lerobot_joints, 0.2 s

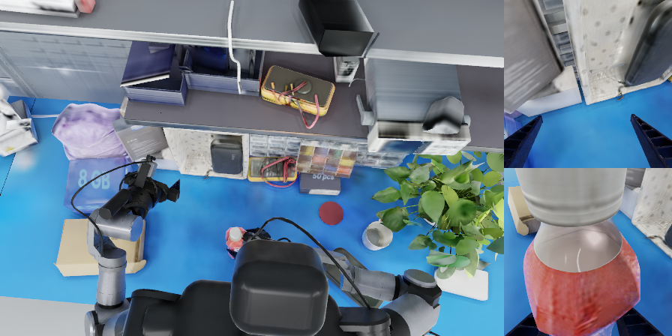R joints -35 -49 69 -128 -12 30 -60, 265 86 120, 33 84 -43, 93 -37 0, 61. L joints -3 30 23 -127 46 74 102, 437 324 192, 79 -19 -59, -27 -96 -4, 103. Camera -11 15 1320, 40 3 -91, 8 -100 1
{"right_j1.pos": -34.6, "right_j2.pos": -48.6, "right_j3.pos": 68.9, "right_j4.pos": -128.4, "right_j5.pos": -11.8, "right_j6.pos": 29.9, "right_j7.pos": -60.4, "right_grip.pos": 59, "left_j1.pos": -2.7, "left_j2.pos": 29.9, "left_j3.pos": 23.3, "left_j4.pos": -127.0, "left_j5.pos": 46.1, "left_j6.pos": 74.1, "left_j7.pos": 101.9, "left_grip.pos": 100}

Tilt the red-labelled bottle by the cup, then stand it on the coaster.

{"right_j1.pos": -32.8, "right_j2.pos": -50.7, "right_j3.pos": 66.9, "right_j4.pos": -131.1, "right_j5.pos": -10.9, "right_j6.pos": 30.4, "right_j7.pos": -59.5, "right_grip.pos": 20, "left_j1.pos": -2.7, "left_j2.pos": 29.9, "left_j3.pos": 23.3, "left_j4.pos": -127.0, "left_j5.pos": 46.1, "left_j6.pos": 74.1, "left_j7.pos": 101.9, "left_grip.pos": 100}
